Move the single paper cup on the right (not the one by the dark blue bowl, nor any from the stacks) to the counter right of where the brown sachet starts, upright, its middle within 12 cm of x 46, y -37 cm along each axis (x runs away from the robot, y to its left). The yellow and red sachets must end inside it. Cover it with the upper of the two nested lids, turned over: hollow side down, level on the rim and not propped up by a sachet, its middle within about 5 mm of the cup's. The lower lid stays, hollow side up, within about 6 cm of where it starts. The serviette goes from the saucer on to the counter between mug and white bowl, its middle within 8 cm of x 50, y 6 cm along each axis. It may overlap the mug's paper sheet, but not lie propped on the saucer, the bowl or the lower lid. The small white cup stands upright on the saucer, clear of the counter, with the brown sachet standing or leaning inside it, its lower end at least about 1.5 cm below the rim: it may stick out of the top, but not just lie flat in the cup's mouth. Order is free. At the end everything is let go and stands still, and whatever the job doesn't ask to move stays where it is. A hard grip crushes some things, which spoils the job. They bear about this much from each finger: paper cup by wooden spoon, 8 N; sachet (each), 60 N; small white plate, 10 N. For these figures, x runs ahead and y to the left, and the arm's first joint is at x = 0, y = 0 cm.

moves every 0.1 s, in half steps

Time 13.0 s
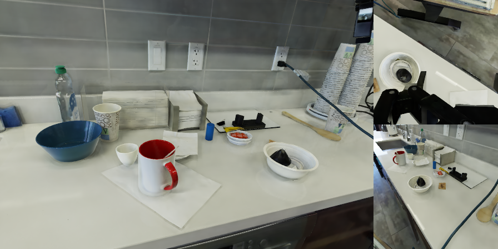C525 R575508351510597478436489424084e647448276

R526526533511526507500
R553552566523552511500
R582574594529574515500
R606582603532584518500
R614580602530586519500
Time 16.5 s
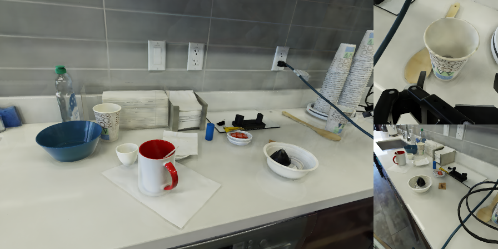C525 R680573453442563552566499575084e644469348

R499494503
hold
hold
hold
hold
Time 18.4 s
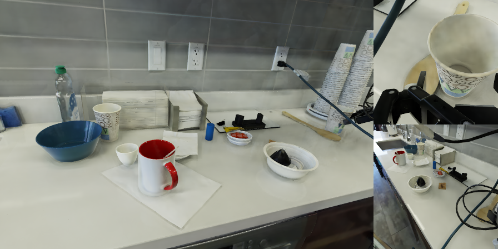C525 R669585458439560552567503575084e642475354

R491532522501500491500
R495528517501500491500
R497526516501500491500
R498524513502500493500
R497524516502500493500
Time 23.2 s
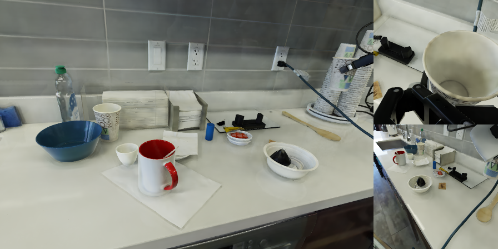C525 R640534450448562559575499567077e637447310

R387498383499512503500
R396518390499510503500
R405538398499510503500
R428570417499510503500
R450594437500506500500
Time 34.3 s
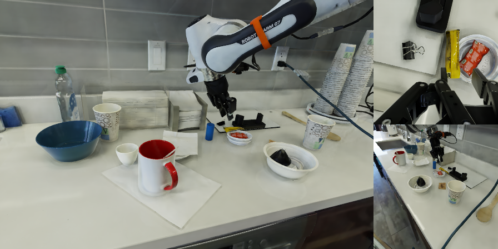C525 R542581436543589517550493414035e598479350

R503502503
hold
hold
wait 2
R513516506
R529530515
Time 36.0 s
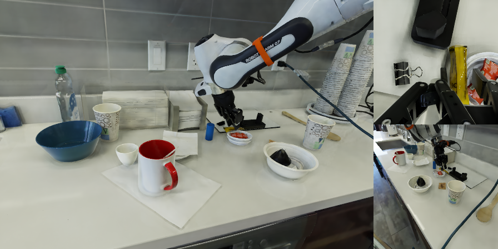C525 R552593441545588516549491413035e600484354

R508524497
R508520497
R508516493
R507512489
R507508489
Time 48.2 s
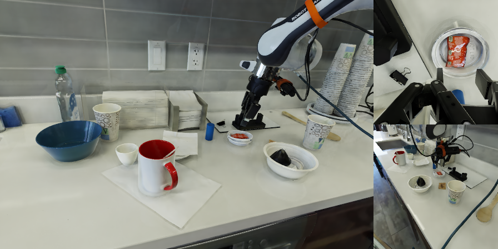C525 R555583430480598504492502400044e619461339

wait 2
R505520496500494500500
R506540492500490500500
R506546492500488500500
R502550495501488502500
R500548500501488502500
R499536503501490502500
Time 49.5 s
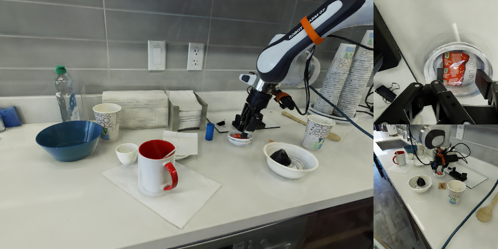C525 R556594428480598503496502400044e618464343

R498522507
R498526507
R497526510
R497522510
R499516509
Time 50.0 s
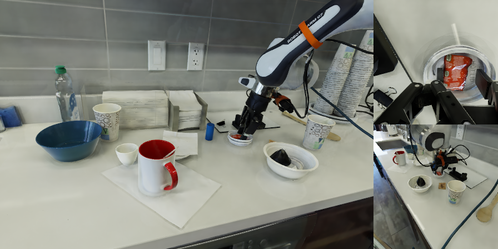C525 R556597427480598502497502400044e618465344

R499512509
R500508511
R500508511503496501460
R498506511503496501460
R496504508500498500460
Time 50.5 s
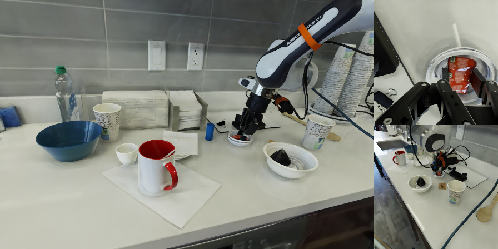C525 R556598428479598503498503400031e618466345

R498502505500500500469
R498502501500500500470
R499502498500500500470
R499502496498500501471
hold
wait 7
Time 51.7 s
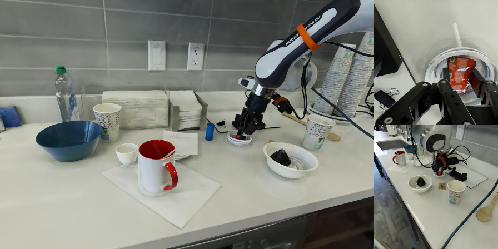C525 R556598429479598503499503400029e618466345

hold
R499468498
R499438498
R509404497501500496490
R520376497502500493490
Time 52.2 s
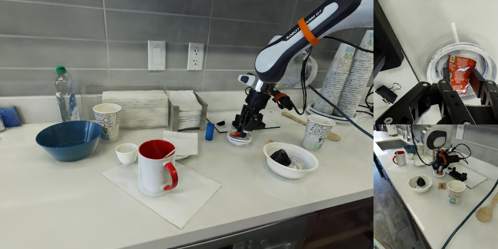C525 R556593429479598501499501400029e618464343

R557354493500502483490
R590344490501504474490
R621344489501506466490
R638348489502508459490
R649362490503510454490
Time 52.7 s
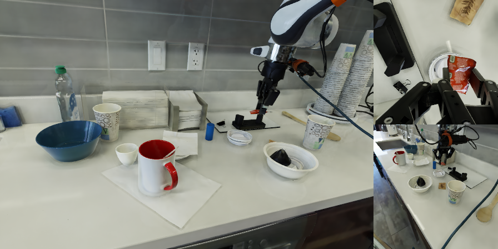C525 R571568428495600499500499400029e621455330

R655374490502510453490
R666404490502510451490
R675430491502510446490
R680472492504512446490
R680506492503512444490
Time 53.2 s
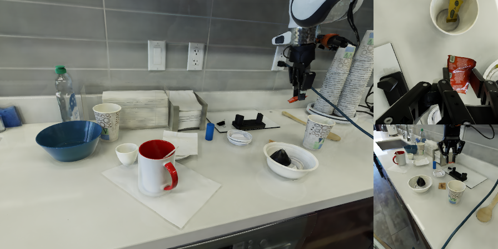C525 R602555427525597497497497400029e624451323

R677532491504510446490
R674550490502510446490
R620538492503508461490
R570518494505506477490
R530498500508504487490
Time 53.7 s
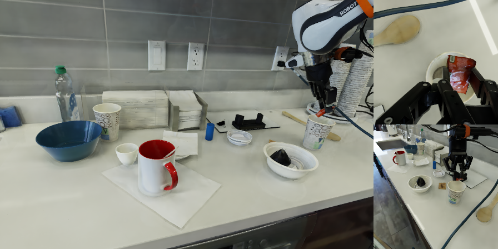C525 R625564426547588493493495400029e625453326

R515484501509504490490
R513482502510504492490
R511482500508502493490
R508484499507502495490
R505486496505502496490
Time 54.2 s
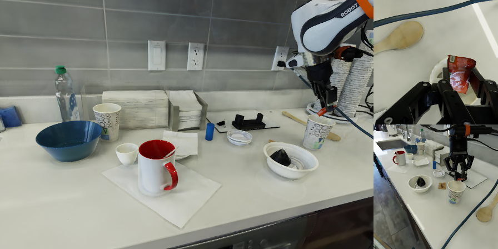C525 R626563427550587495492499400029e625453326

R504492492
R504496492
R502500495
R503502497
hold
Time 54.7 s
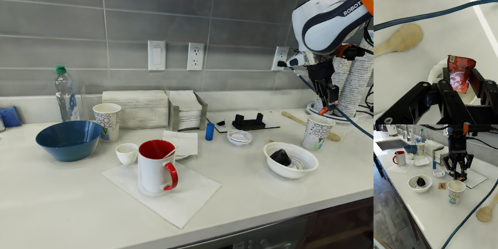C525 R627561425550586495491500400029e625452325

hold
hold
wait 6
R501522504
R503542503
R504542505
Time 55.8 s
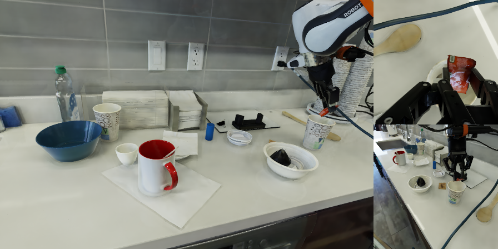C525 R627563425551586495492499400029e625452325

R500552506
R499552509
R497552510
R497540510
R499536509
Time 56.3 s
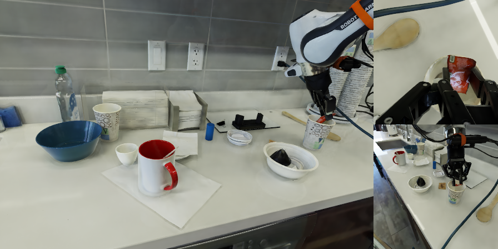C525 R627570425551586495492499400029e625454328

R499532509
R499532509
R501532508
R501532508
R501532508
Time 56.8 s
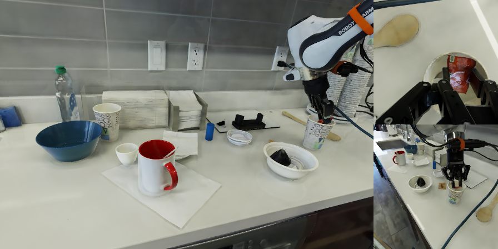C525 R627574425551586495492499400029e624455330

R501528508
R501522508
R501516508
R501514508
R503512508
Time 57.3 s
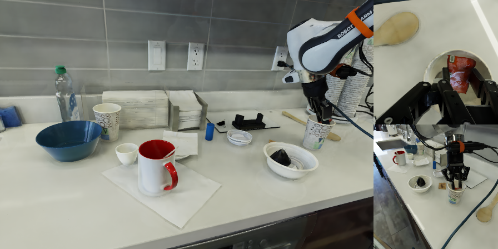C525 R627576425550586495492499400029e624455331

R502510506503500501514
R499508504501500502507
R498504501500500500507
hold
R496498499
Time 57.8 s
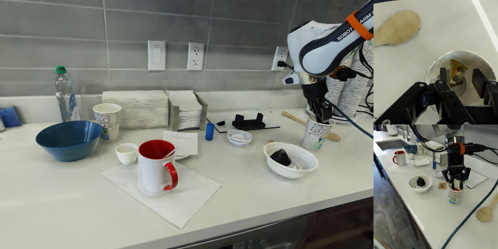C525 R627577426550587495492500400036e624456332

hold
hold
hold
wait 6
R492464501
R482430502
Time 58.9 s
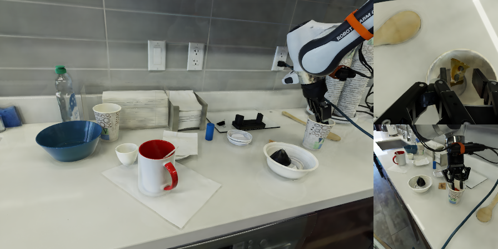C525 R627576426550586496492500400036e624455331

R441434495501496521500
R402450486500490542500
R370484474498484562476
R358514469499480575476
R356534466501478580480
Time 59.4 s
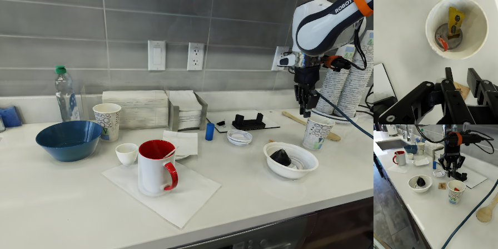C525 R605571426521598498497499400018e624453326

R360542464501478582490
R363542466504478583500
R363540467506478583500
R363538472505478581500
R362542476507478580500
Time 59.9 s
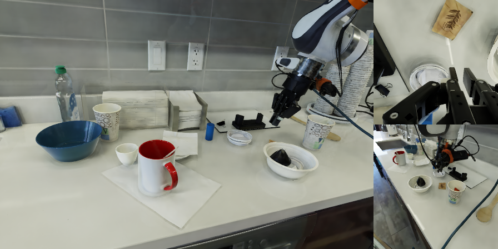C525 R576578419467594496510500400012e625453326

R360546481507480580500
R357548487508480582500
R403538496507486557500
R445522507506492534500
R474504516506496517500
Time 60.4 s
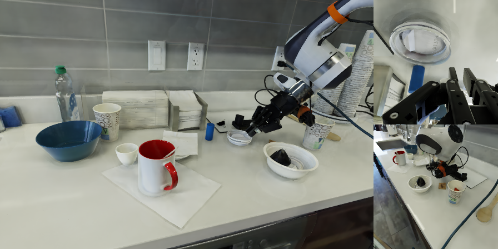C525 R557586415435576493517506402012e626458336

R483488519506498511500
R488484513505498509500
R489488510505498507500
R494492506502498506500
hold
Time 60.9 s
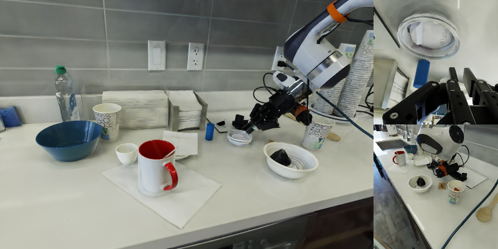C525 R556584417433574495518509402012e627458336

hold
hold
R499504498
hold
hold
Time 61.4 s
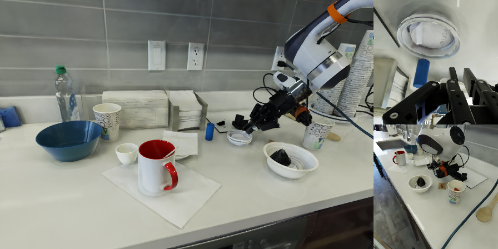C525 R556585417432573494518509402012e627459337

hold
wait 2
R500510500503500501500
R497522499507500502500
R499534498510500503500
R502540499511502500500
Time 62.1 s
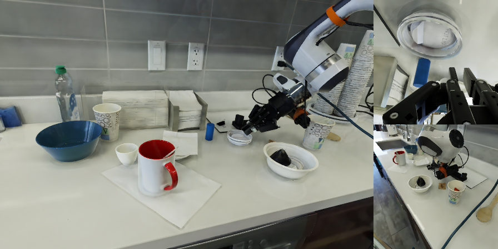C525 R554586417430571495518512402012e627460338

R506538498508502499500
R508534497508502497500
R508530497507502495500
R508526497507502495500
R507524495504502494500
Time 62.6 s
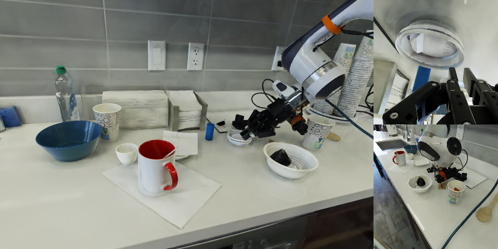C525 R554591417429571498518515403012e628462341

R509522495504502494500
R509522497502502495500
R509522497502502495500
R509520497
R510516499502502495500
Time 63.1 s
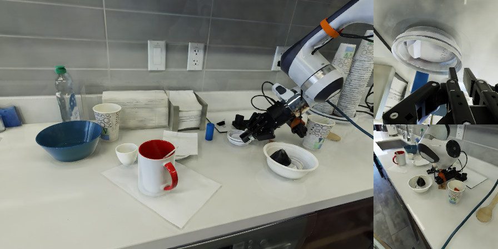C525 R554593417429571498518515403012e628463343

R508512499502502495500
R508508499502502495500
R508508499502502495500
R508508499502502495500
R506508498
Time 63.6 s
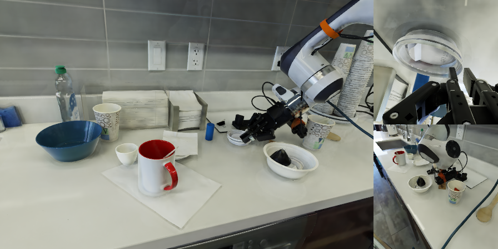C525 R555594417430571499518515403012e628463343

R505506496
R502504495
R502502495
hold
hold
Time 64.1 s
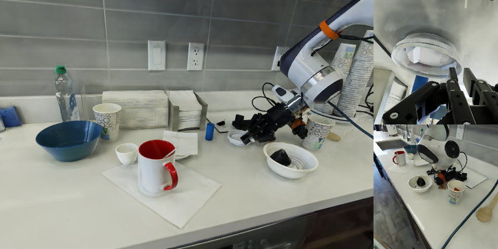C525 R555595417431572499518515403012e628463343

hold
hold
R500498500502500499489
R500498500502500499489
R500498500500500500492
hold
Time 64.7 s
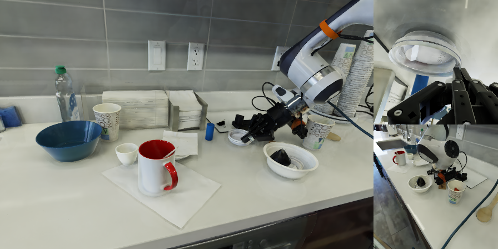C525 R555595417431572499518516403001e627463342

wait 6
R502490499
R502480499
R501464497
R501448497
R501434496
R501426491
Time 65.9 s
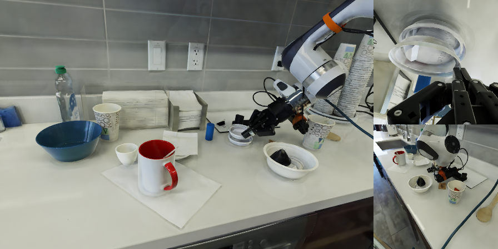C525 R555589418430572501517517403001e627461340

R503444490
R504464488
R504482488
R504494488
R503496490
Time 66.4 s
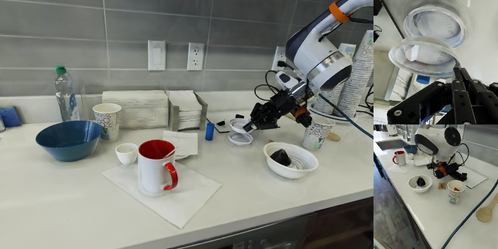C525 R555584417431572500517517403001e627458335

R502496493
R501494497
R500494500
R498496501
hold
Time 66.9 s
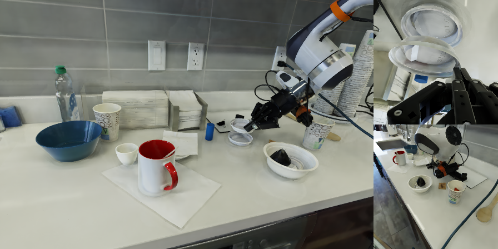C525 R555583417431572499518515403001e626457334

hold
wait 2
R499496473512496474499
R502490444524492447499
R500482422535490424499
R499470411540490420499
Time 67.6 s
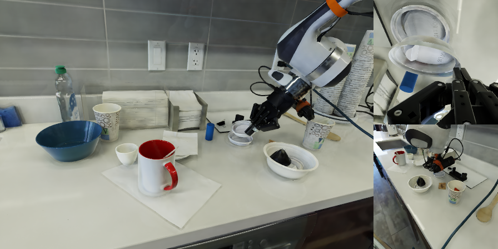C525 R555584410451587502528518406001e623454327

R500464428534494441499
R511470441531496451499
R524482460526498459499
R523492464525496457499
R513494466525496462499
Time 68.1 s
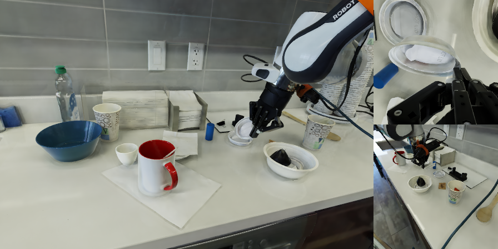C525 R556580398484597516541521411001e619448311

R501496455525494457499
R499494460522496465499
R498494446528494452499
R496498434531490438499
R492502422537488425499
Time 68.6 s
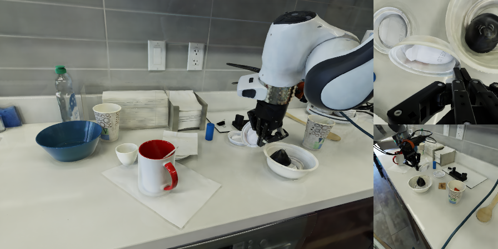C525 R559581389513594530551520416001e618447307

R480506418539486423499
R470516420539486423499
R463536420537486423499
R461556418532486423499
R460572417530488422499
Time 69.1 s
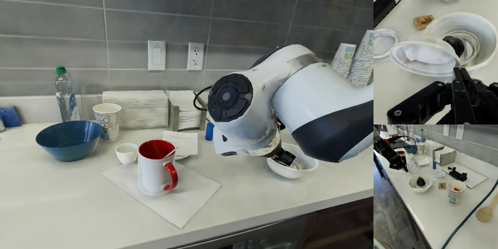C525 R562578373554560558567510426001e606451312

R461584412526490419499
R463578437514496444499
R468570463503500467499
R477560489497504486499
R484548502494506494499
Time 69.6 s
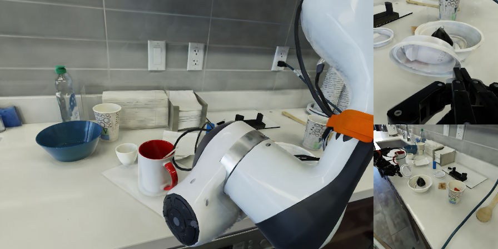C525 R559587362567529569572497431001e582469324

R485544501493506498499
R487546494491504499499
R488542489491502499499
R487538488491502499499
R486534486492502501499
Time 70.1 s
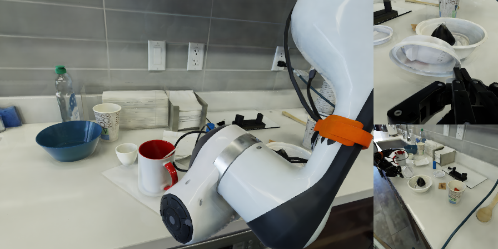C525 R559589363568529568571497430001e580472326

R487532488494502500499
R489530487494502500499
R489530487491500499499
R490528489493500498499
R492520490494500500499
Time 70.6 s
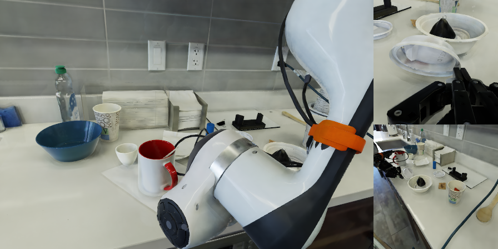C525 R558592362568530567571495430001e579474327

R494512494
R497504497
hold
hold
R502498499498500501516
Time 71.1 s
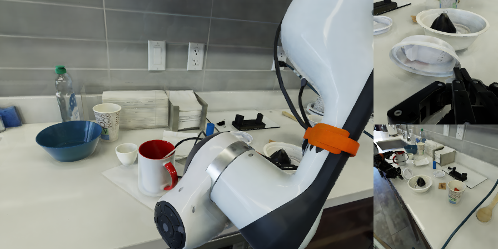C525 R557593362568531567571495430003e578475327

R502498499498500501516
R502496499498500501513
R502496499
R504496499
R504494501
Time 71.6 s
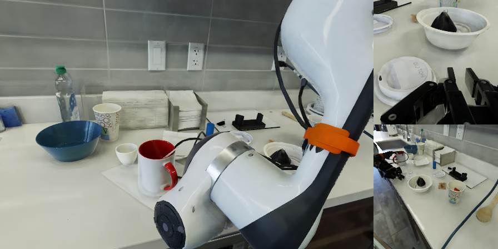C525 R557594362568531567571495430017e578475327

R504494501
R504496501
R506498498
R506500498
R506500498
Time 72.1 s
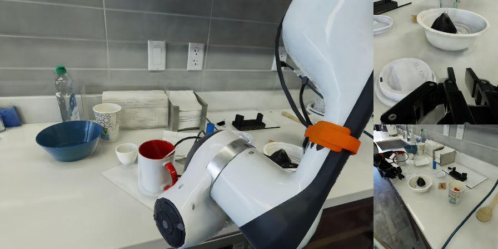C525 R557593362568531567571495430017e579474327

R496496489
R485492482
R479490478
R481490481
R479488484
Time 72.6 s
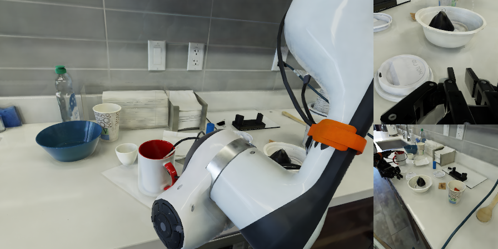C525 R556592359567533566571494430017e579474326

R478488486
R476488487
R476486485
R476486485
R478486486504502494500
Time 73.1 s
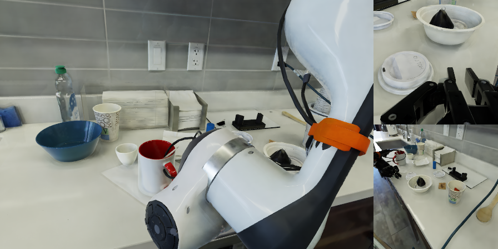C525 R554592357567534566572495430017e578473325

R482486491504502494500
R485488495504502494500
R488492496504502494500
R490494497504502494500
R490494497504502494500
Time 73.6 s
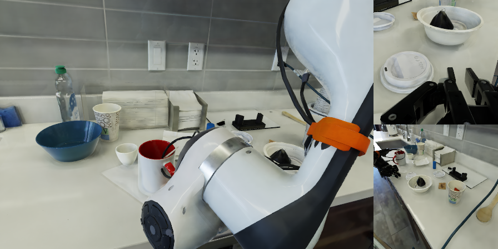C525 R552591356567533566572495430017e578474324

R490494497504502494500
R490498497
R493504498
R497508499
R501508502
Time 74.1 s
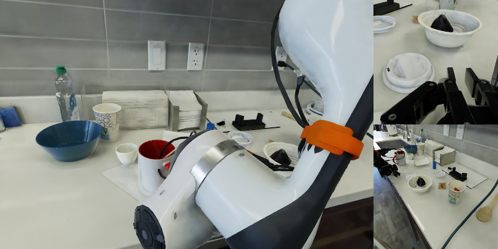C525 R551590355568531566571494430017e576475324

R501504504
hold
hold
hold
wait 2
R500466506496502512500
